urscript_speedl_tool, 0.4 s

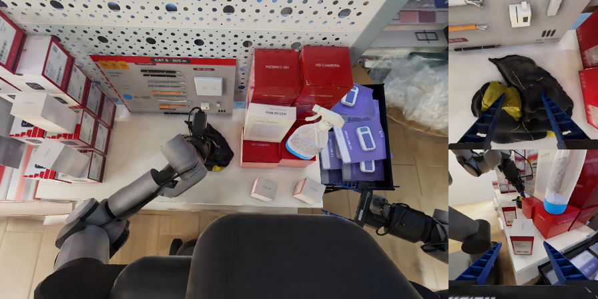R 332 748 60, -85 37 38, 41 0 91, 91. L -81 806 255, 5 88 48, 99 0 -10, 74. Camera 838, 0 96 28, 100 0 0

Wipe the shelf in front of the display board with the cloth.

speedl(in_tool([0.000, 0.000, 0.000, 0.00, 0.00, 0.00]), a=5) # right
rq_move(22) # right
speedl(in_tool([0.003, 0.010, 0.011, 0.00, 0.00, 0.00]), a=5) # left
rq_move(70) # left
